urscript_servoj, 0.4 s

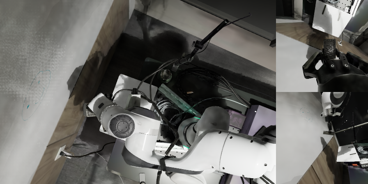R joints 5 -34 3 -154 -4 135 -12, 417 45 348, 29 -3 -96, -35 93 -13, 50. Camera 305 -14 1545, 1 -4 -100, -93 -37 0
servoj([0.0839, -0.6013, 0.0562, -2.6875, -0.0720, 2.3539, -0.2039])
rq_move(111)

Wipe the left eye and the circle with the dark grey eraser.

servoj([0.1079, -0.8641, 0.1576, -2.6789, -0.0135, 2.3787, -0.0040])
rq_move(228)
